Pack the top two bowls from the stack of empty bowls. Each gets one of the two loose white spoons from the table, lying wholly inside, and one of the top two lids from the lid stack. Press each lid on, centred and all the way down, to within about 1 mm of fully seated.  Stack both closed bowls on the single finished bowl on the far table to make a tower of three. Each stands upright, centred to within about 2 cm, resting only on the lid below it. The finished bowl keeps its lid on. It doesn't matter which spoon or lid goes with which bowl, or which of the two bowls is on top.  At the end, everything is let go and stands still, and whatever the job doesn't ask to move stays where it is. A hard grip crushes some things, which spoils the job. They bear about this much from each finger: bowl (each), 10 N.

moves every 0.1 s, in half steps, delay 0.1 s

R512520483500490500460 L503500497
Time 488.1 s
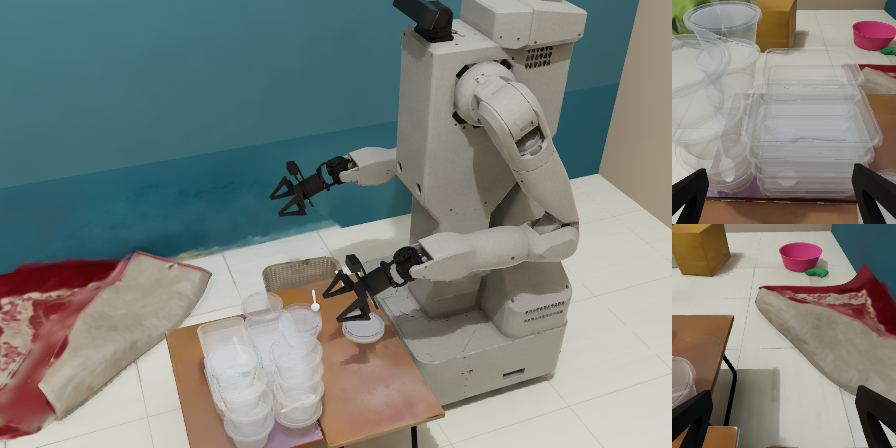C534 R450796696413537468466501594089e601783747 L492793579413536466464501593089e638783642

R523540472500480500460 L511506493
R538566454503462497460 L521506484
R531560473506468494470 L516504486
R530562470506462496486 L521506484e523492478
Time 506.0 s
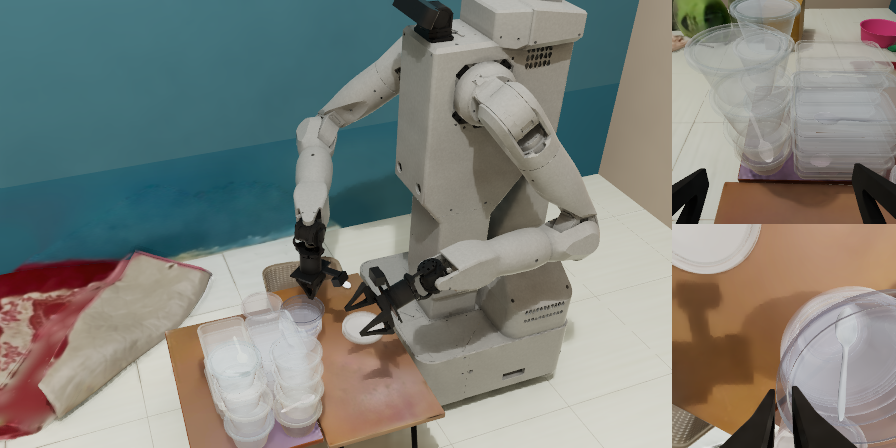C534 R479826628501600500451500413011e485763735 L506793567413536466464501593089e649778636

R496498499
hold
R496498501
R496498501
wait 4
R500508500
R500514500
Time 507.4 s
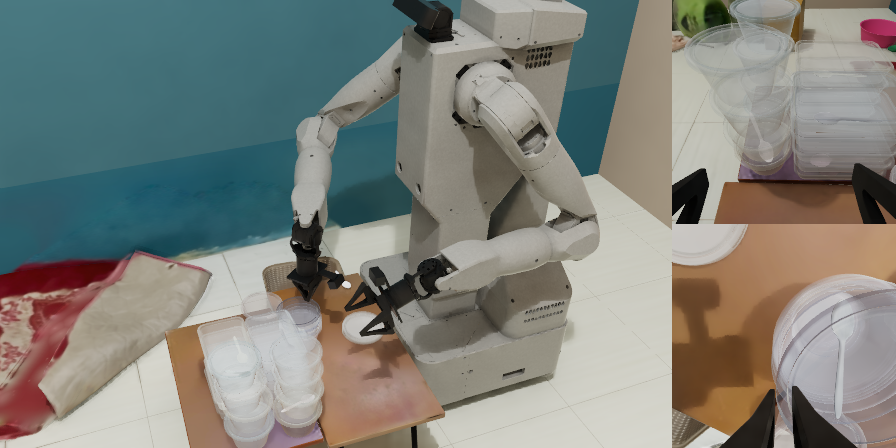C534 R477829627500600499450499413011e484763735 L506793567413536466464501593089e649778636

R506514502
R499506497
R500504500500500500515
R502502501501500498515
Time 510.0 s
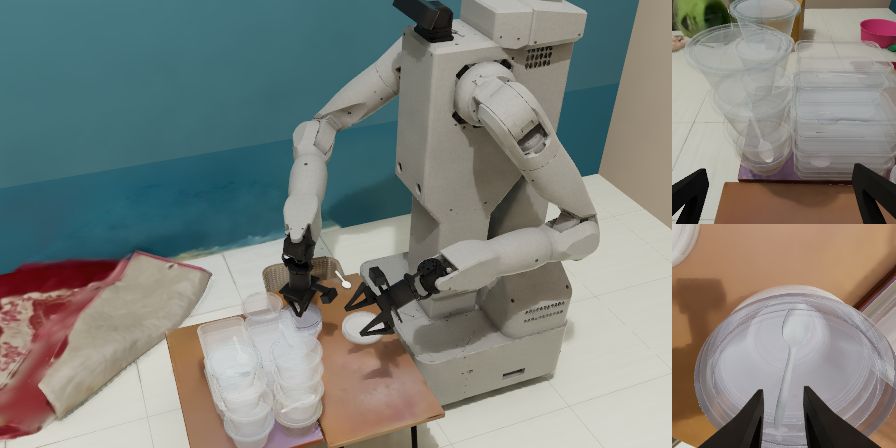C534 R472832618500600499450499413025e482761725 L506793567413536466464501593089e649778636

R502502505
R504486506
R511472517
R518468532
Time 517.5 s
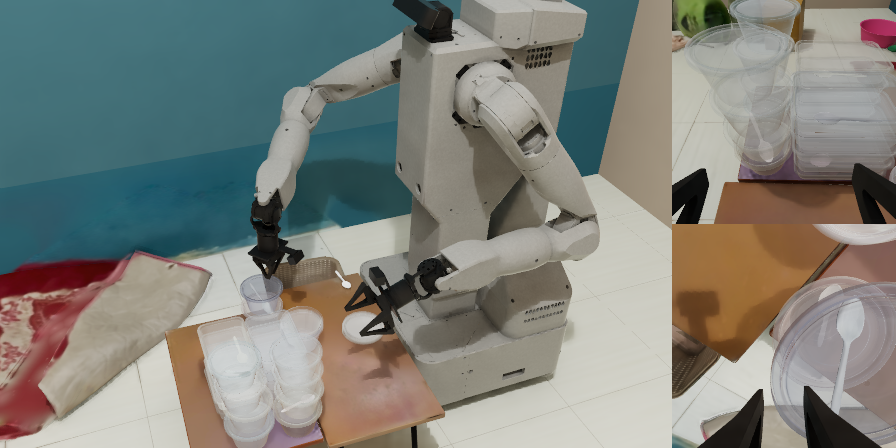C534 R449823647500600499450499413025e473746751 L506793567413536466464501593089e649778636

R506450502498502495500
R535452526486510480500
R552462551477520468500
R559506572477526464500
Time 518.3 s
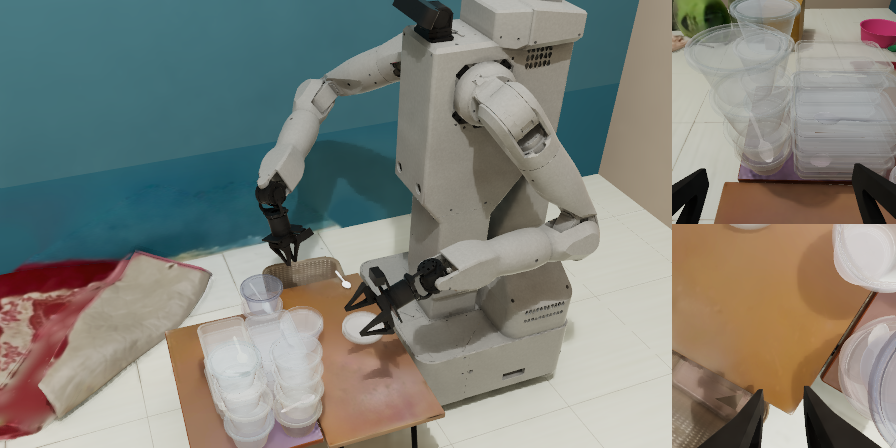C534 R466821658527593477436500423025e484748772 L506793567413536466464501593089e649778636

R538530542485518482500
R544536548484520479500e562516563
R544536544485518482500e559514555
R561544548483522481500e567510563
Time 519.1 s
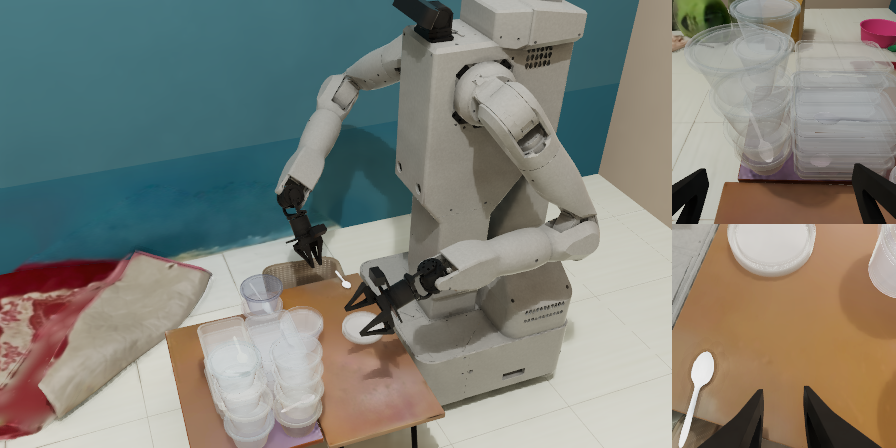C534 R482832670536578448419499442025e503752792 L506793567413536466464501593089e649778636

R543530541496516494500
R554536550495516492500
R540526536494514494500
R544534542497514497500
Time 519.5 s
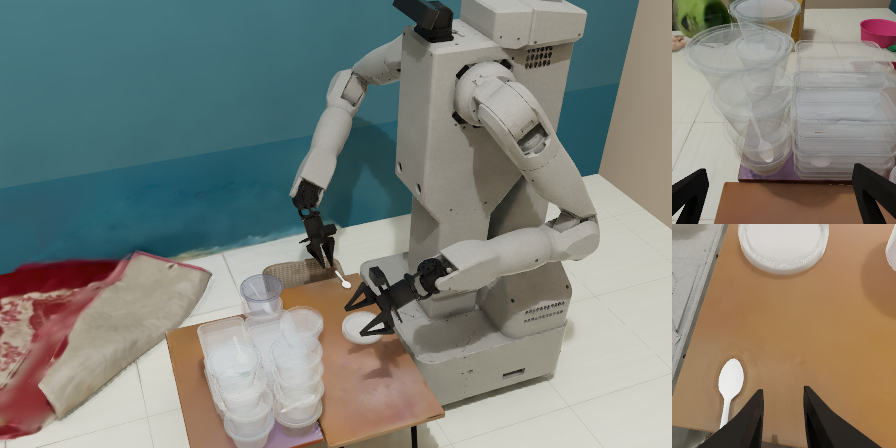C534 R491838677532573440412499452025e511750799 L506793567413536466464501593089e649778636

R555542548499516497500
R553542543499514497500
R543542539501508496500e536500519
R520534520e524510504
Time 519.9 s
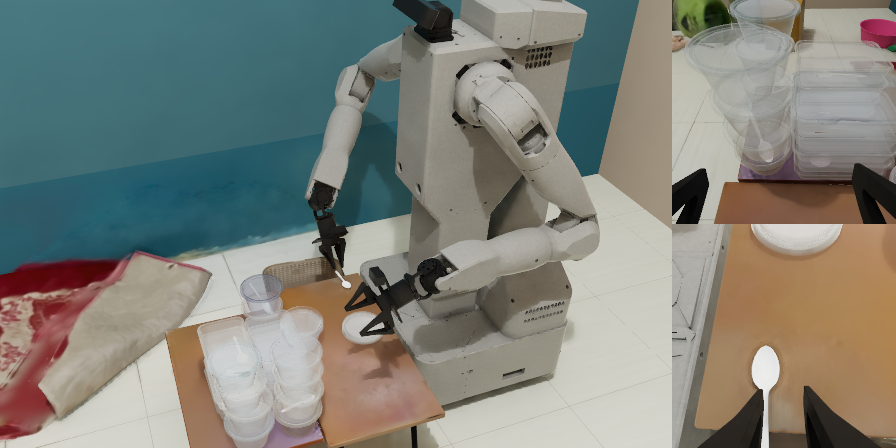C534 R499845684527572436408499461025e518748805 L506793567413536466464501593089e649778636

R505530510
R498522499
R496514494
R497510497
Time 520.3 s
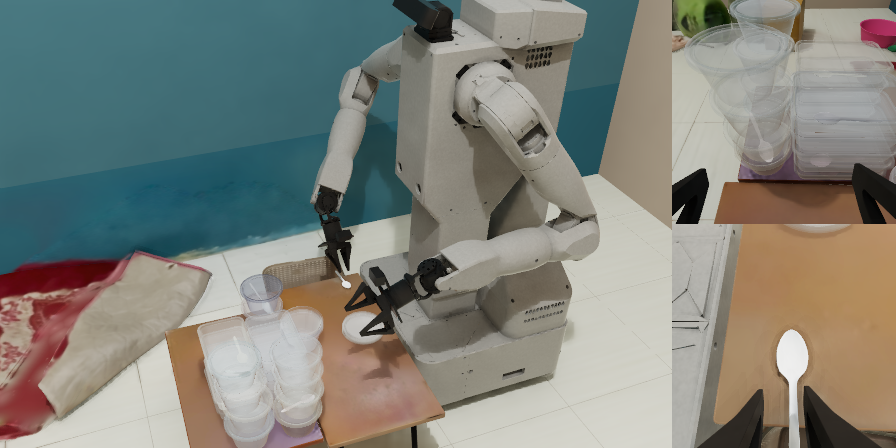C534 R502850687528572436408501461025e521750805 L506793567413536466464501593089e649778636

R496508499
R496504499
R496502499
R496502499
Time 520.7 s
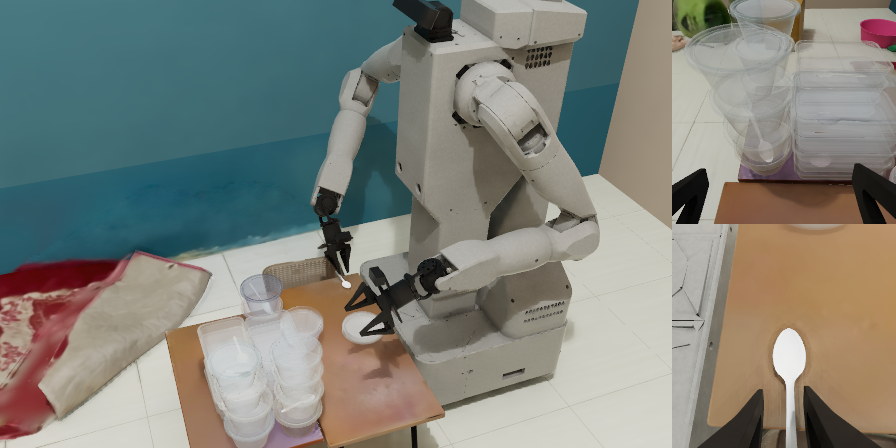C534 R502852686527572436408501462025e521751804 L506793567413536466464501593089e649778636

R496502501
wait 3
R494512498
R492524499500498500500
R492524497
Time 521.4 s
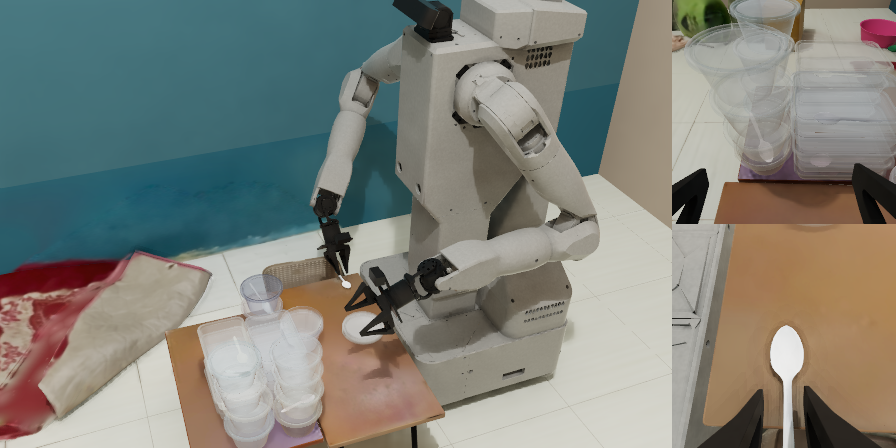C534 R501853686527572436408500462025e521751804 L506793567413536466464501593089e649778636

R495514496
R499508497
R500508500
R501510503
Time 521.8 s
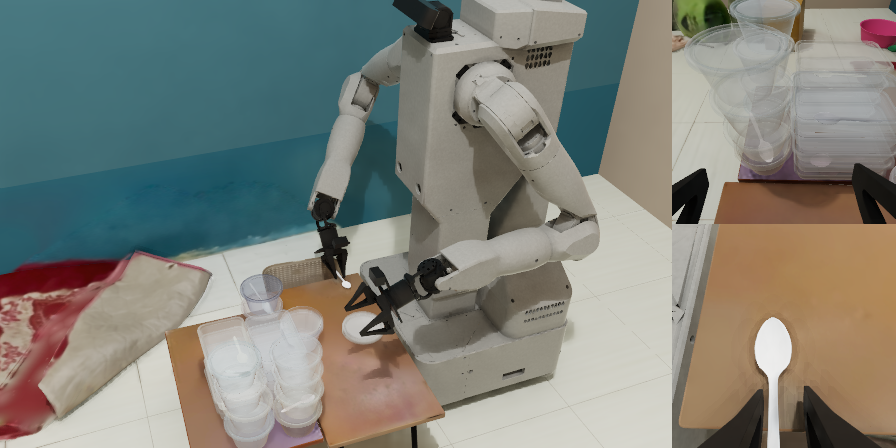C534 R499856686526572435408499462025e521754802 L506793567413536466464501593089e649778636

R502510501
R502506501500498500494
R503502499500498500494
R502504501501500498488
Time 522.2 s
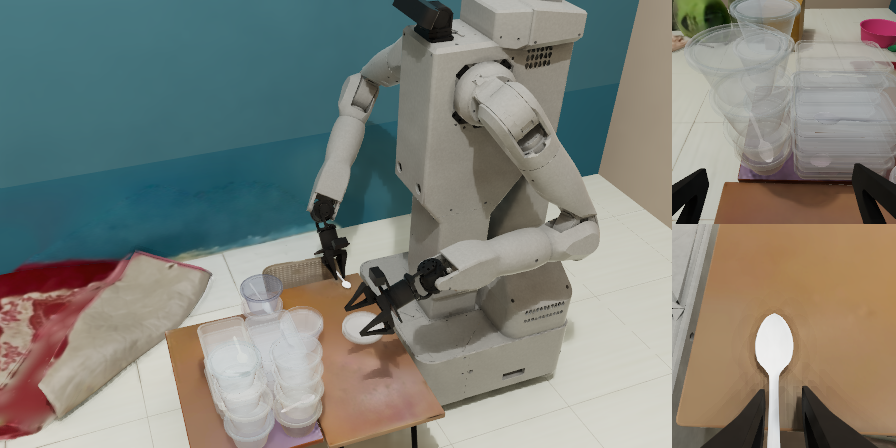C534 R499857686527571435408500461021e521754801 L506793567413536466464501593089e649778636

R500502500500500500490
R498502499500502500491
R496502499502502501495
R498502499502502501495
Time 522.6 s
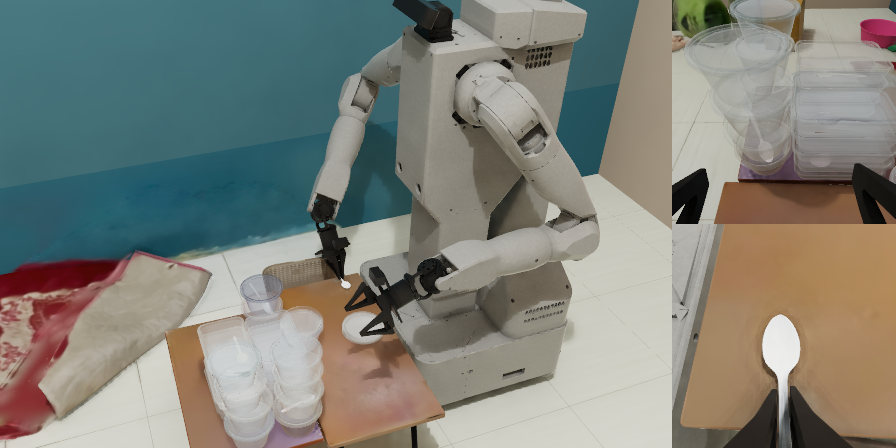C534 R500857686528571435408500460008e521754801 L506793567413536466464501593089e649778636

R498502499502502501495
R497502501500500500504
R495476496
R495448490500498500500
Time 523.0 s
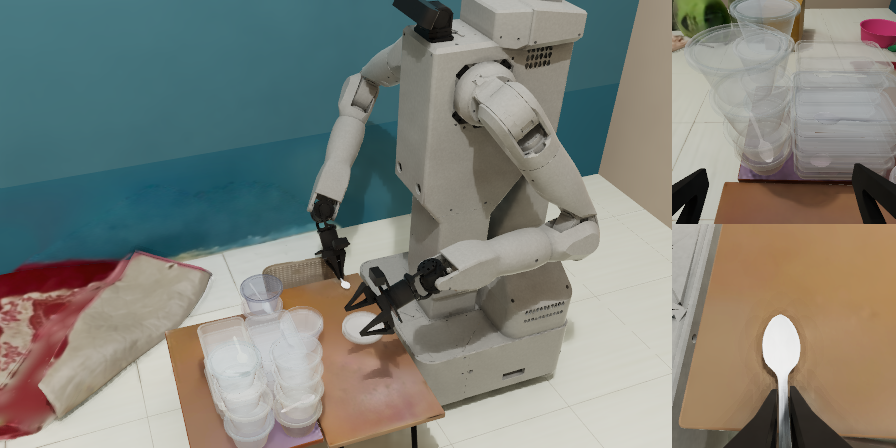C534 R499857686528571436408500461008e520754801 L506793567413536466464501593089e649778636

R478424454502490501500
R464414423502484501500
R439418393505480508500
R438420371505476510500
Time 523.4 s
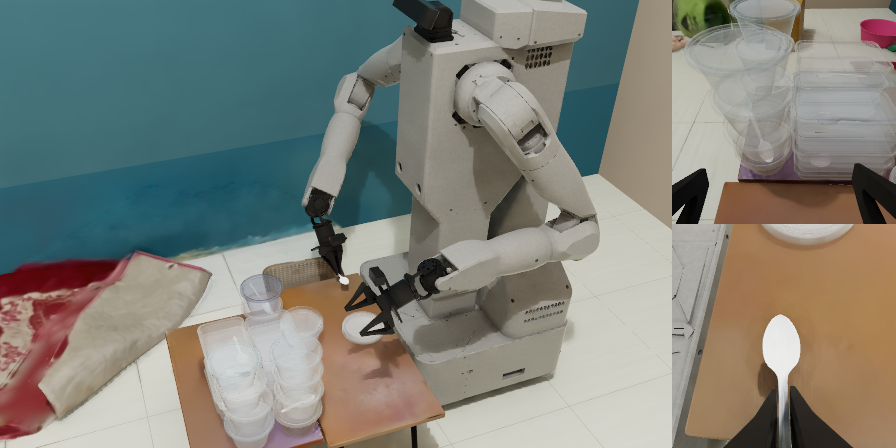C534 R496847678532575442411503455008e515754798 L506793567413536466464501593089e649778636

R448428373511476510500
R464450410509484510500e455530426
R469456421511482510500e455524424
R488474447511486506500
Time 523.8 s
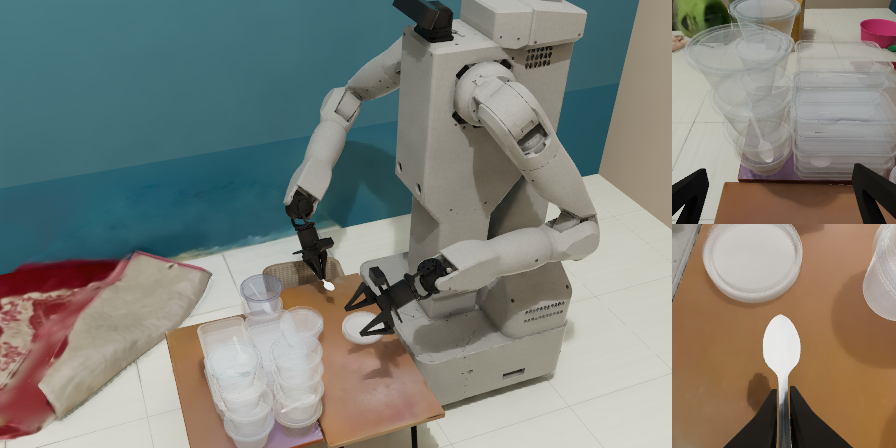C534 R486835657532581451417499444008e504760782 L506793567413536466464501593089e649778636

R475468440516486510500
R476466444515488512500
R462454429515484516500
R473462439514486514500
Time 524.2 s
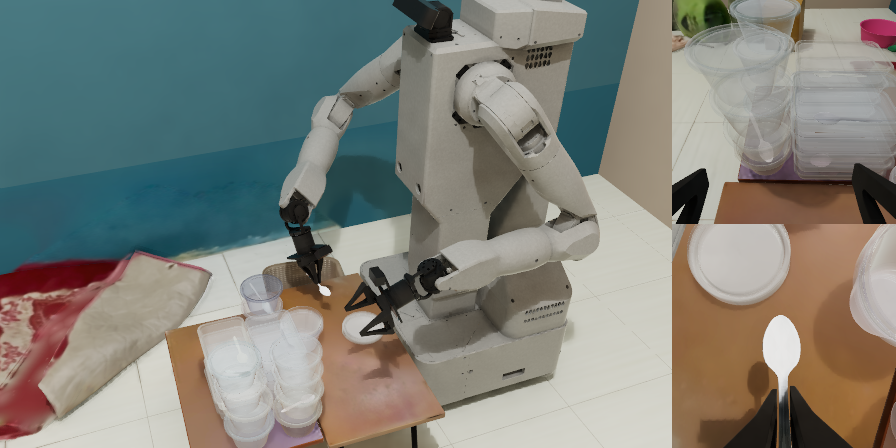C534 R482831649530588464422501437008e496762770 L506793567413536466464501593089e649778636

R468460431517484517500
R472464441515488516500
R463456421523484523500
R457448408526482529500
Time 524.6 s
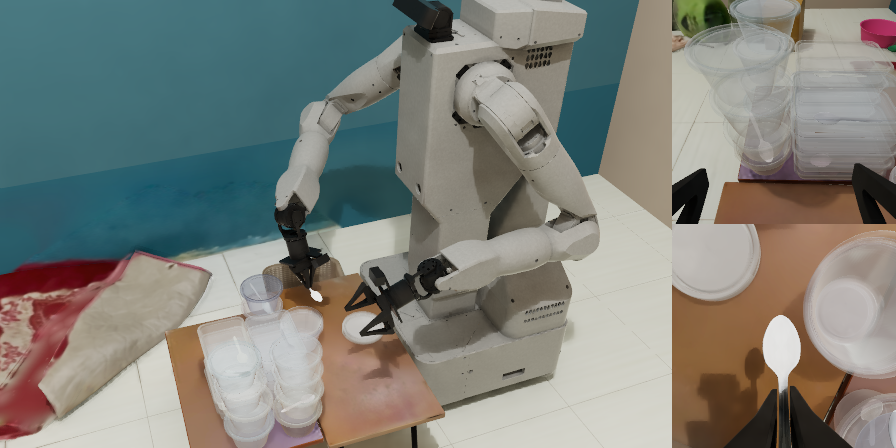C534 R476826638522595478428500431008e486759754 L506793567413536466464501593089e649778636

R447442394527482531500e431456351
R457458401520484526500e452466368
R468482418514488520500e473478392
R494506453507494509500
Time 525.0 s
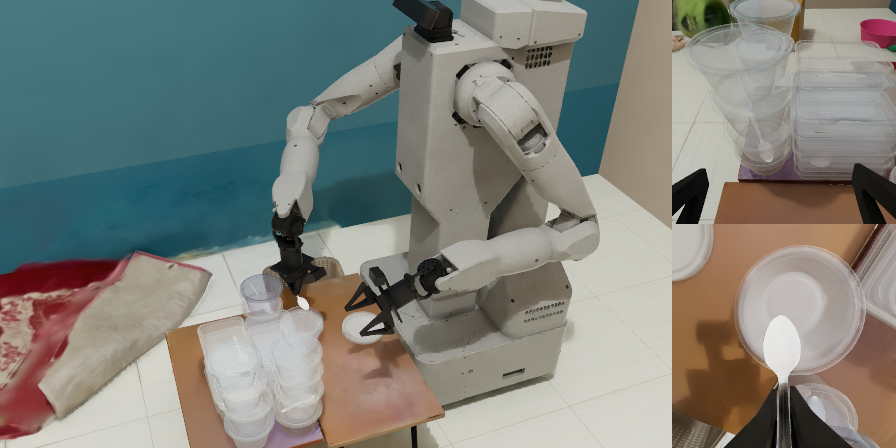C534 R468819621505600493435498424008e477754734 L506793567413536466464501593089e649778636

R517522483
R513528505
R511522504
R508514501
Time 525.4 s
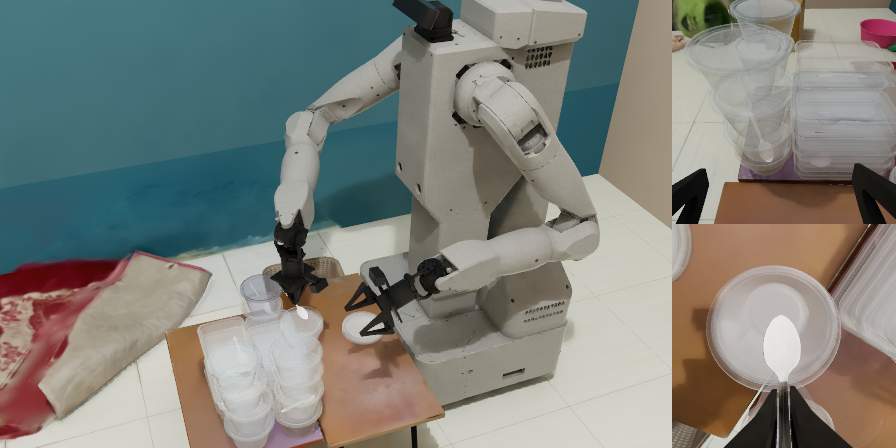C534 R468822617503600496436499423008e476754726 L506793567413536466464501593089e649778636

R509510499
R510506502
R509504503
R507502505
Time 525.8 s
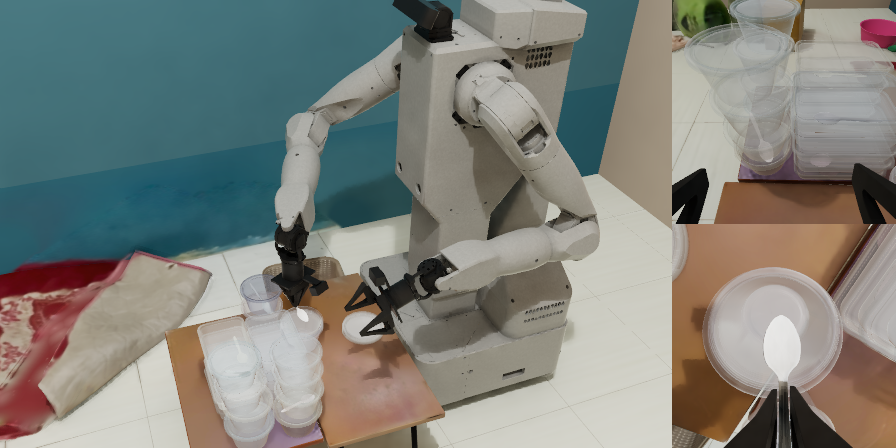C534 R469824616503600496436499423008e477755726 L506793567413536466464501593089e649778636

R505502504
R505502504
R505502504
R505502504
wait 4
R504528499
R508556501
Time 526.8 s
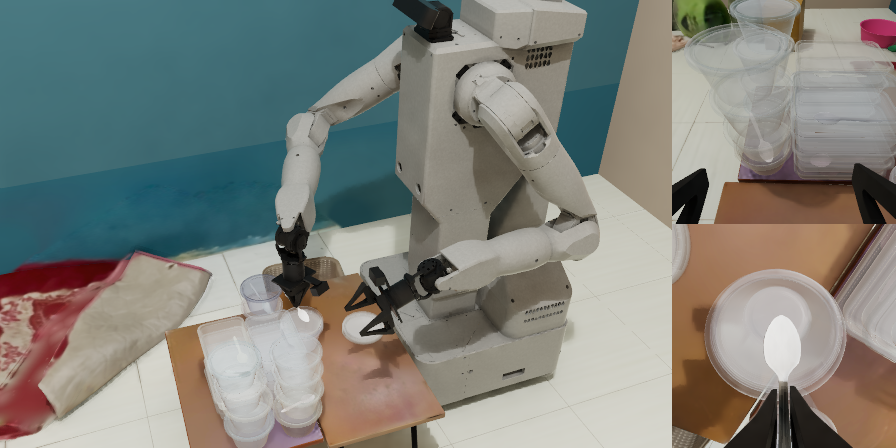C534 R469825617503600496436499423008e478756726 L506793567413536466464501593089e649778636

R515572501
R522572499
R515558493
R507546492
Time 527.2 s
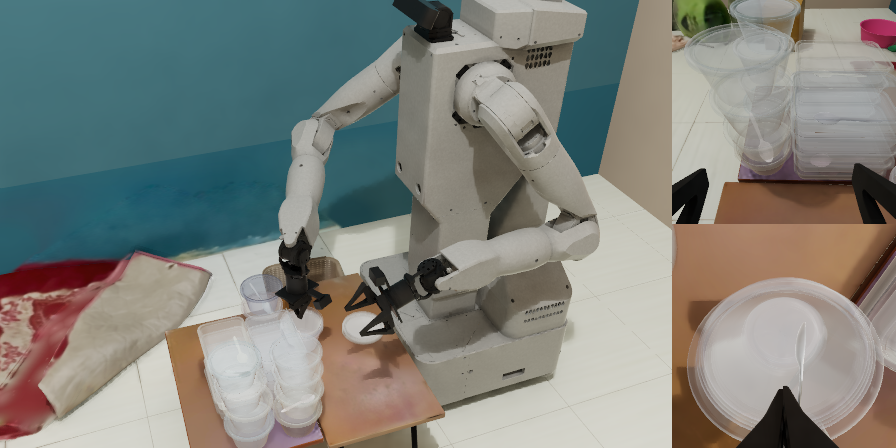C534 R471837617504600497436500423000e482760724 L506793567413536466464501593089e649778636

R505534493
R505526493
R500500500
R500500500
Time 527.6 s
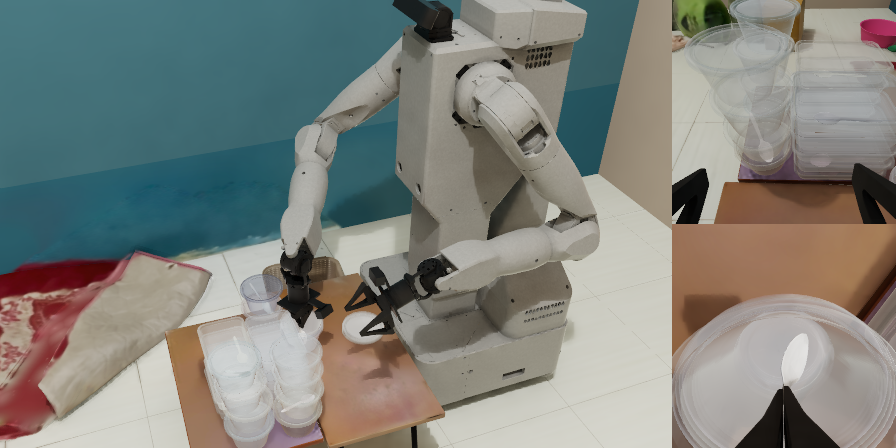C534 R472843616504600497436500423001e484763722 L506793567413536466464501593089e649778636

hold
hold
hold
R498476499500500500506
R498454499500500500506
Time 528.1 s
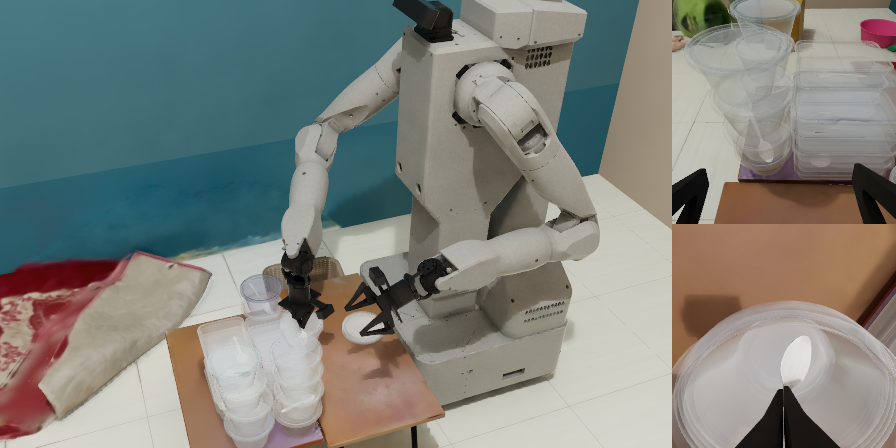C534 R473843616504600496436500423001e484762723 L506793567413536466464501593089e649778636

R501422503501494503505
R497404508502488505500
R504420529502480507523
R513448547502478507523
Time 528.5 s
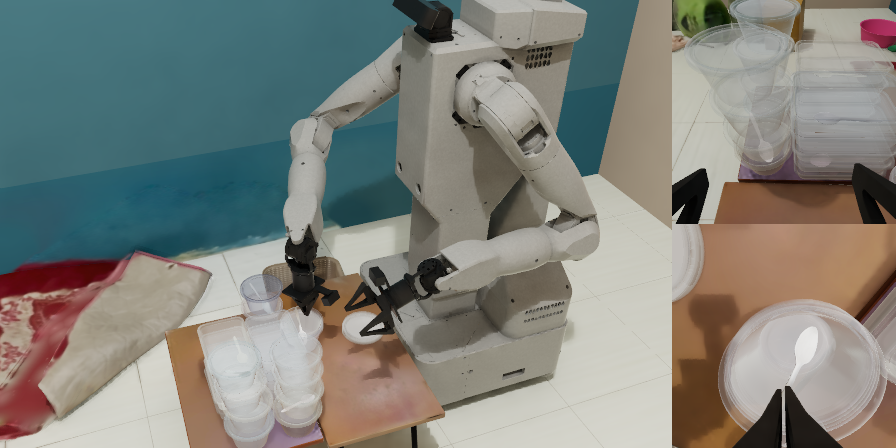C534 R475830617504600498441501419007e480758725 L506793567413536466464501593089e649778636

R521480554502484505514
R525504554506488502500
R513504528502494501500
R502498511
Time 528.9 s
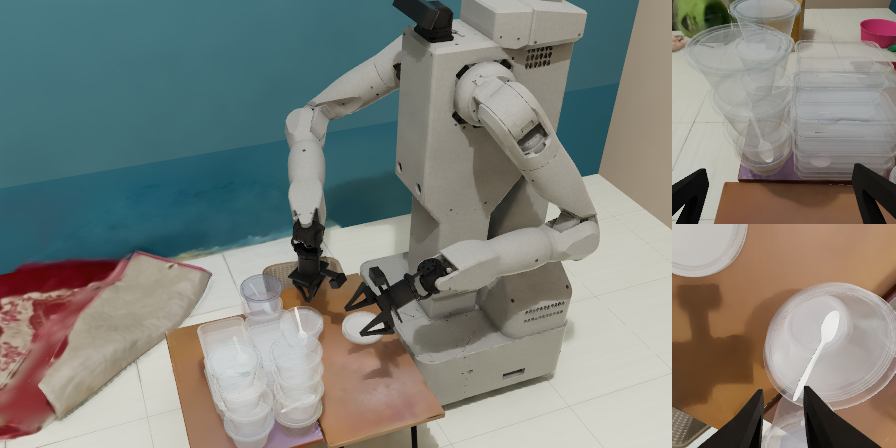C534 R478825625500600500450500413025e476754732 L506793567413536466464501593089e649778636

hold
hold
hold
hold
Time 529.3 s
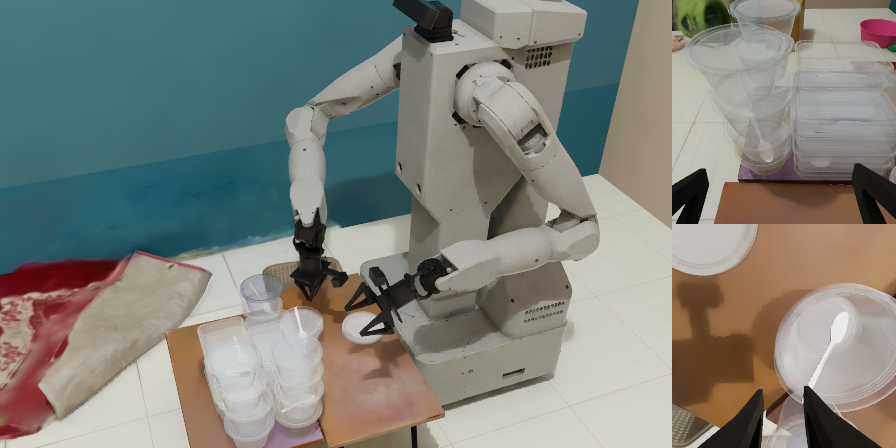C534 R479826627500600500451500413025e476754733 L506793567413536466464501593089e649778636

R490504492500520500500
R482510485500540500500
R477520477500552500500
R479528471501554498500
R488536470499540497500
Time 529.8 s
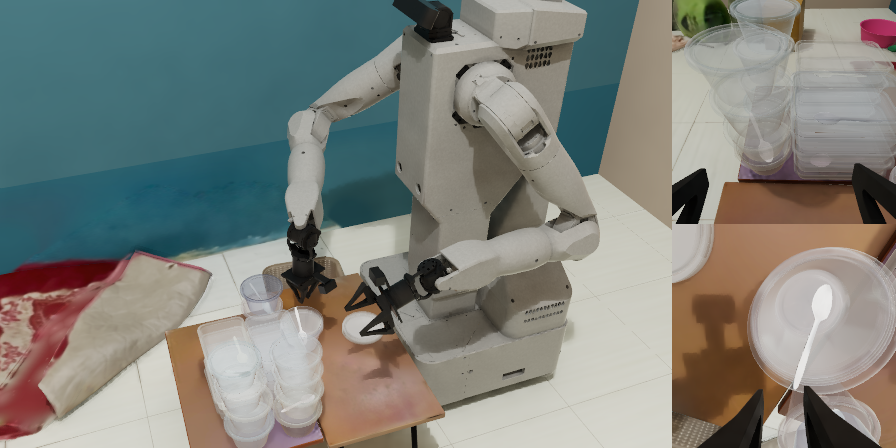C534 R473827625499600500428499430025e479757732 L506793567413536466464501593089e649778636

R489542472499528497500e544546467
R495548483501516498500e546546474
R503554491501510496500
R512546496
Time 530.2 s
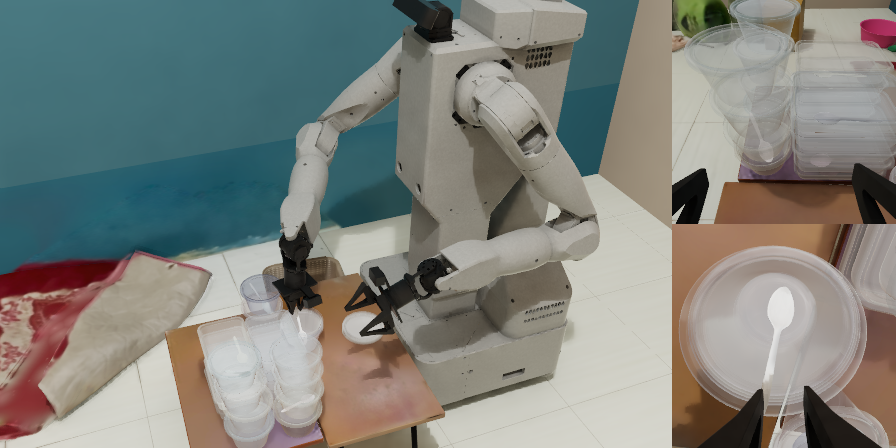C534 R468834620499600499416499445025e485764727 L506793567413536466464501593089e649778636

R508534496
R505522498e526522492
R503516497e528522493
R508514496
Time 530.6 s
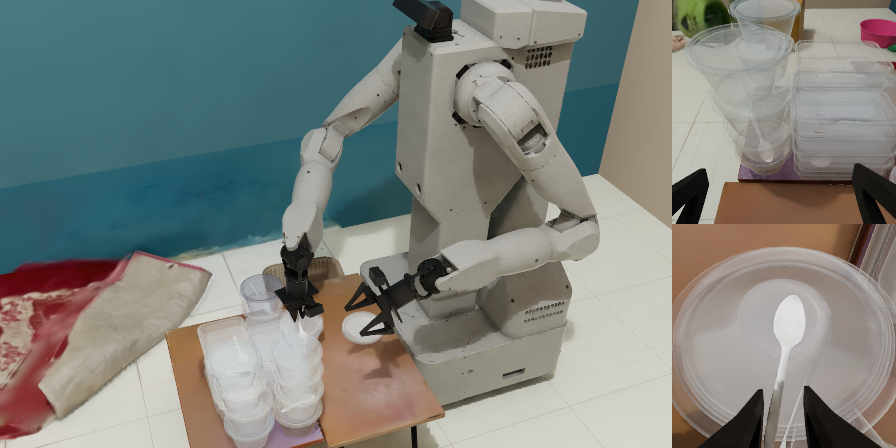C534 R468840620499600500416499446025e489768725 L506793567413536466464501593089e649778636

R511514498
R510510497
R503504497
R503502497
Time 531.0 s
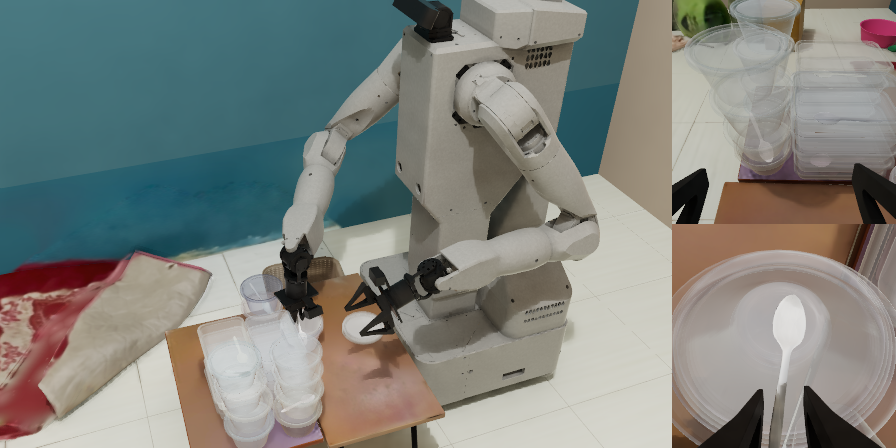C534 R469841620500600499416500446025e492769725 L506793567413536466464501593089e649778636

R503500497
R503500497
R503500497
hold
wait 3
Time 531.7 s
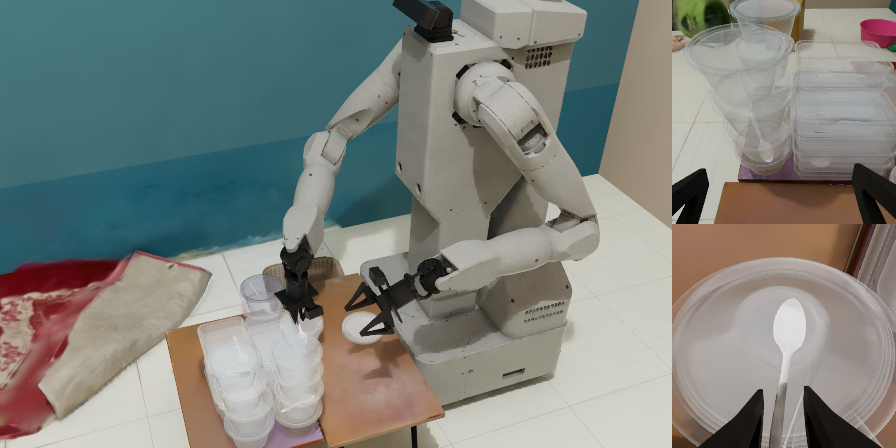C534 R469841620500600499416500446025e492769724 L506793567413536466464501593089e649778636

hold
R500510500
R501518498
R503522499
R503518499
R501512498e523518496
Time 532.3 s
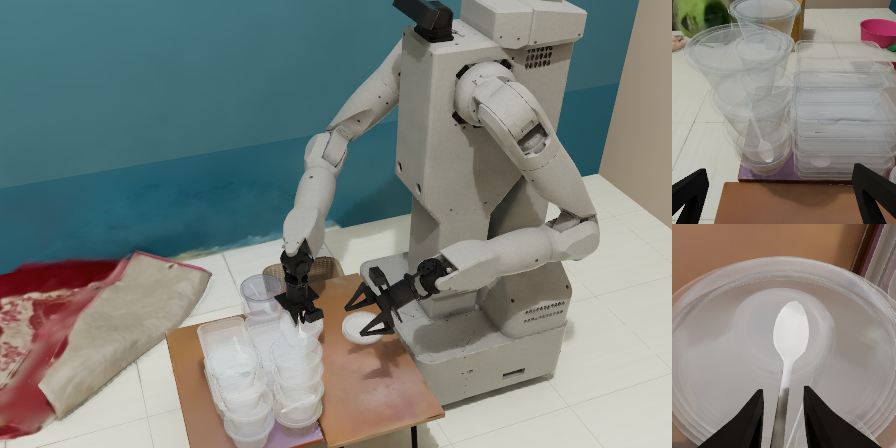C534 R470844620500600500416500446025e493771724 L506793567413536466464501593089e649778636

R500508500e525520496
R506508500500500500494
R506504500500498500494
R500500500500498500488
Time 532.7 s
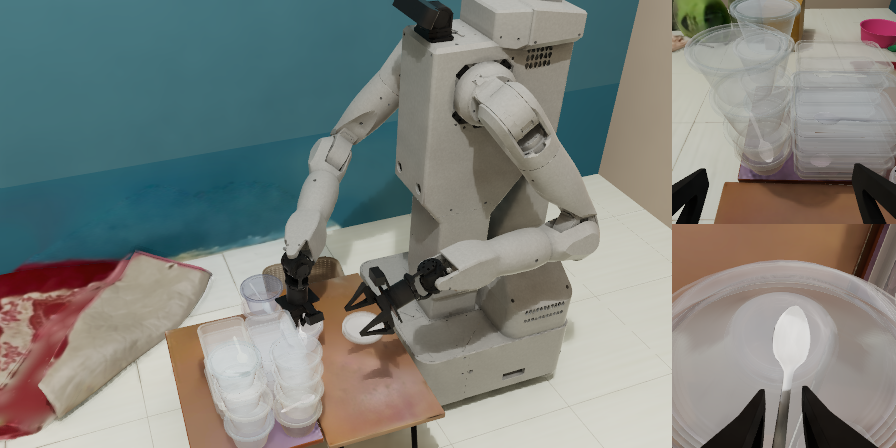C534 R470846619500600499416500446021e496773723 L506793567413536466464501593089e649778636

R498498499500500500490
R498498499500500500491
R498500499500500500495
R500500500500500500495
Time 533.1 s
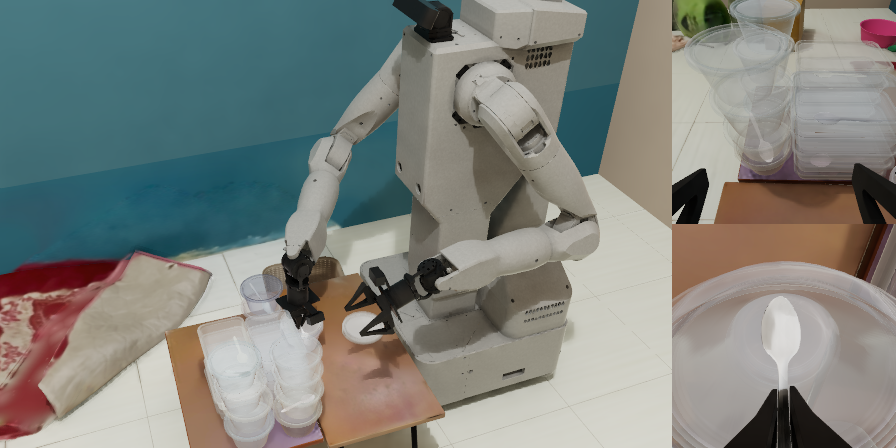C534 R470846619500600499416500445008e496773723 L506793567413536466464501593089e649778636

R500500500500500500495
R500500500500500500504
R501498496
R505498493
R505498491
R505498491
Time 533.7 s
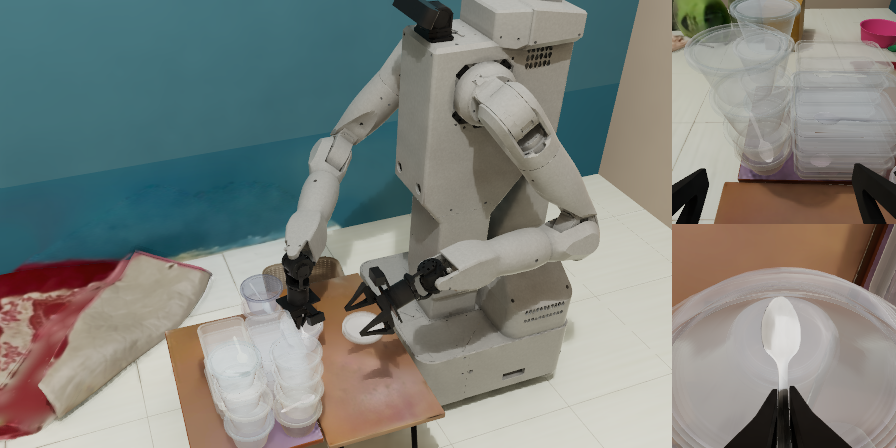C534 R470846619500600499416500445008e497773723 L506793567413536466464501593089e649778636

R504500495e522514493
Re526518492
R510506497499500497518
R511506500501500498518
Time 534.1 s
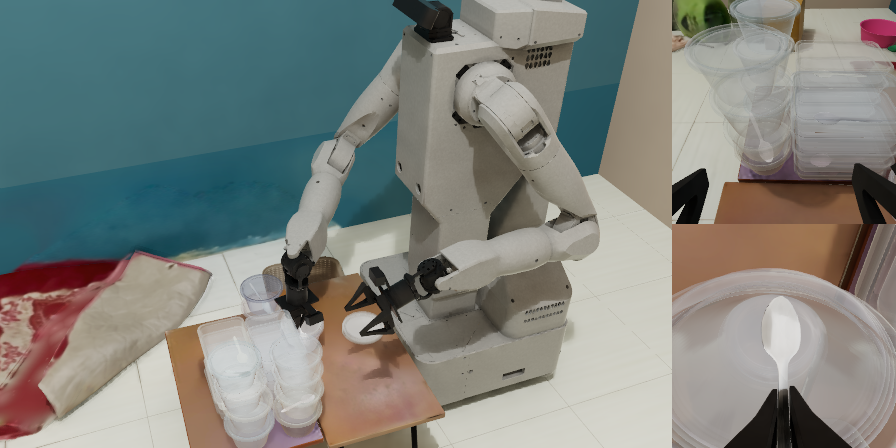C534 R469845618499600499416499446010e499775721 L506793567413536466464501593089e649778636

R506504502500500500513
hold
hold
hold
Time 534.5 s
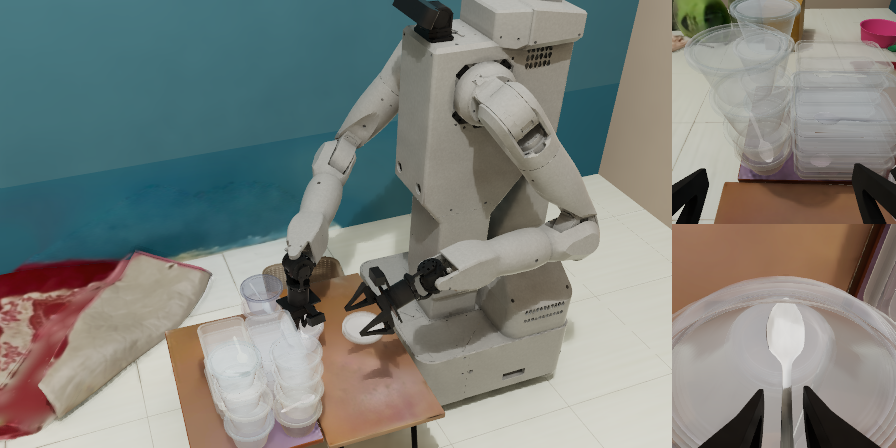C534 R471846618500600499416500446024e499775721 L506793567413536466464501593089e649778636

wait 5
R500472500
R501442498
R516404504500494500500
R517382512499490502500
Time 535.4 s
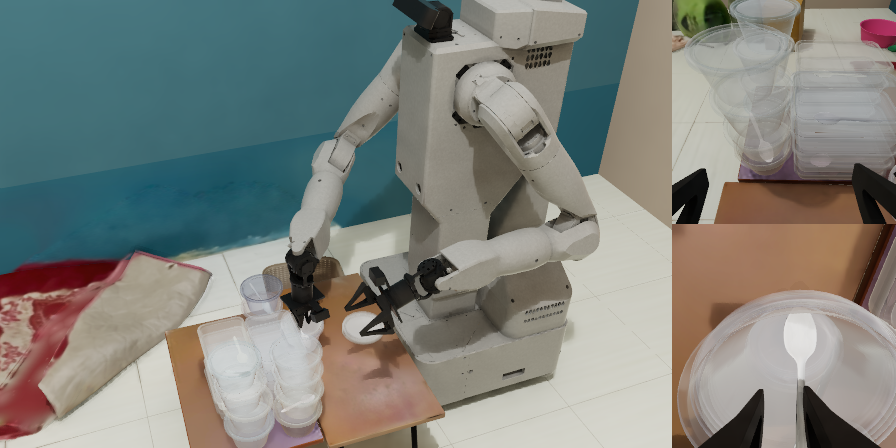C534 R474840618502600500417501445024e498774723 L506793567413536466464501593089e649778636

R553426534499480504500e485490554
R585482552499474504500e514510567
R622534568501468498500
R643560575505466493500
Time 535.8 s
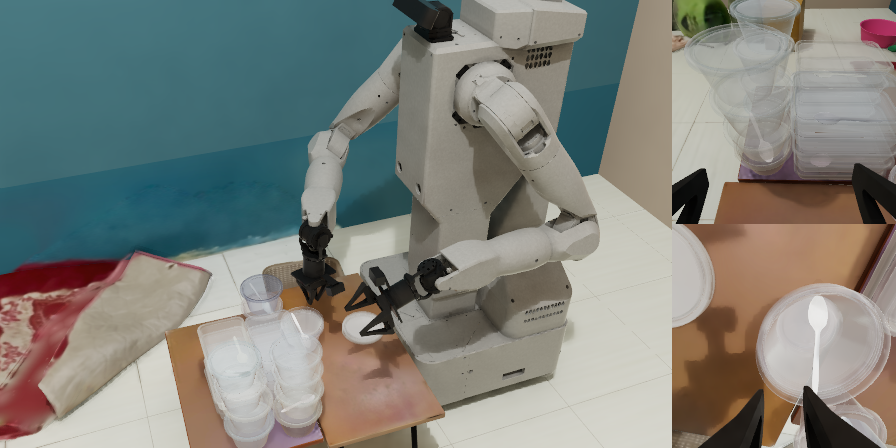C534 R485826623498600498425497434024e495772731 L506793567413536466464501593089e649778636

R626552569503468497500
R613540563500468500500
R597536550497474501500
R585538546500480500500
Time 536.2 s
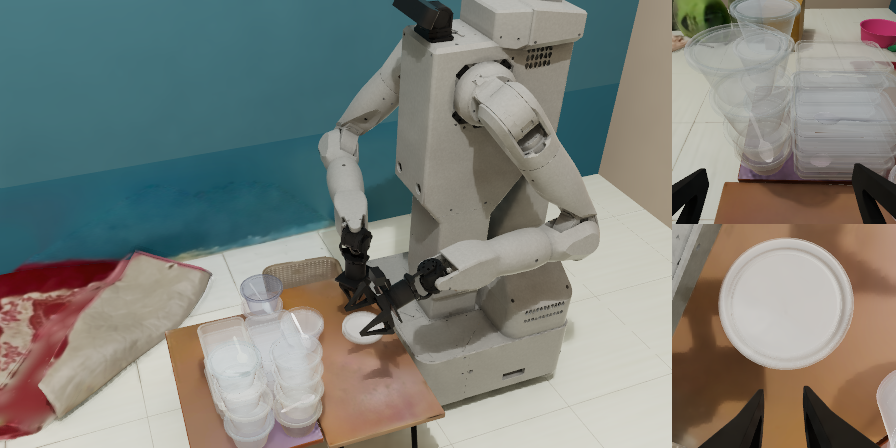C534 R511837636501600500443500418024e503776743 L506793567413536466464501593089e649778636

R562542535500486500500
R540544523500490500500e539518521
R519538513e536518511
R511534506
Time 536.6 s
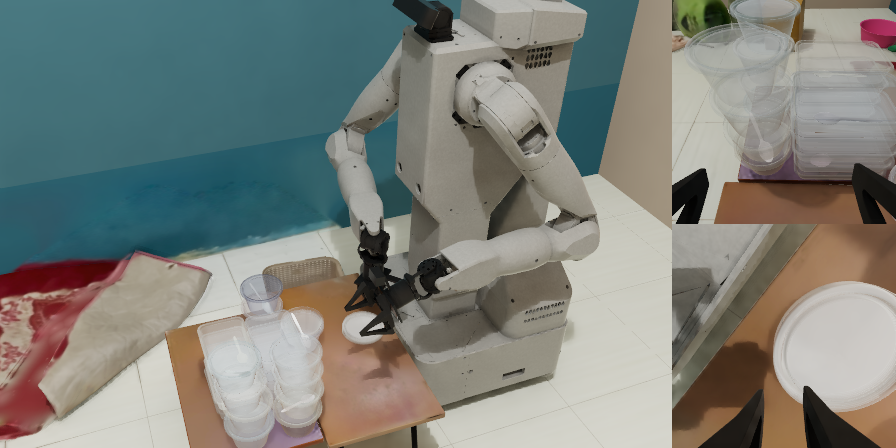C534 R522845642500600499451500413024e508778749 L506793567413536466464501593089e649778636

R501524503
R494514498
R496510499
R496508499
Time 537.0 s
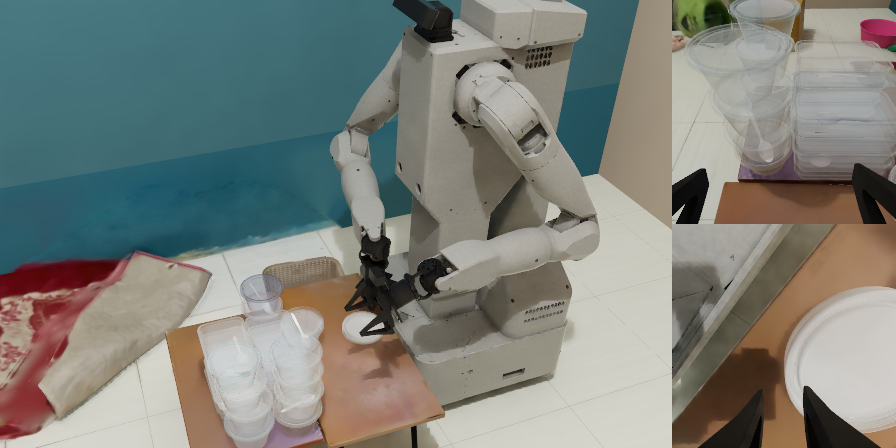C534 R522849643500600500450500413024e512780750 L506793567413536466464501593089e649778636

R499504497e513506498
Re513506498
R503502497
hold
